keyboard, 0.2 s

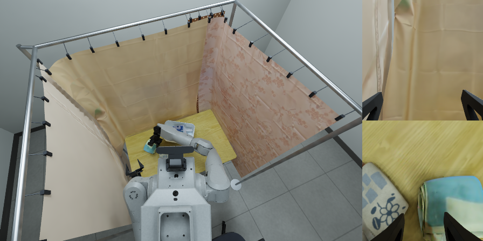R -277 1413 530, -26 86 -43, -86 -1 50, 45. L -403 1226 323, -37 -38 85, 92 0 40, 89. Camera 1531, -2 87 49, 100 2 0

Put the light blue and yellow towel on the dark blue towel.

R> a2 f14 s2
